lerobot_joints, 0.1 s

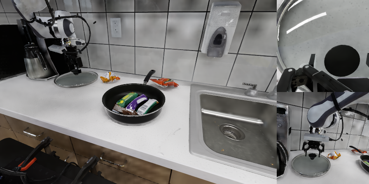R joints 24 50 4 -73 -3 124 41, 668 343 56, 0 0 -100, 25 97 0, 87. Camera 9 -335 362, 83 30 -47, 34 -94 1
{"j1.pos": 24.5, "j2.pos": 50.2, "j3.pos": 3.8, "j4.pos": -73.4, "j5.pos": -3.5, "j6.pos": 123.6, "j7.pos": 41.2, "grip.pos": 100}

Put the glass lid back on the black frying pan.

{"j1.pos": 24.5, "j2.pos": 50.3, "j3.pos": 3.8, "j4.pos": -73.3, "j5.pos": -3.5, "j6.pos": 123.6, "j7.pos": 41.2, "grip.pos": 95}
